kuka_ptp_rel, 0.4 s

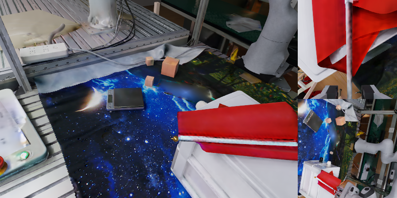R joints 23 18 12 -117 13 128 105, 448 355 219, -22 14 -96, -56 -83 1, 29. Camera 841 307 453, -45 -60 -66, -83 56 6

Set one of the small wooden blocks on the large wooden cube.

PTP_REL {A1 -2.64, A2 -7.83, A3 -3.29, A4 -3.16, A5 -0.37, A6 -4.79, A7 -3.54}
GRIP(32.3)
